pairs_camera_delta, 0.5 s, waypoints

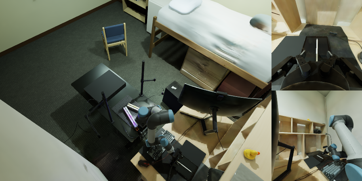R 456 725 1650, 62 75 22, -63 64 -44, 79. Camera 1871, 0 -56 -83

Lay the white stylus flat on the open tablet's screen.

position x=-2 y=-6 z=-4 rotation rx=+0.0 ry=+0.3 rz=-0.2 grip=+6
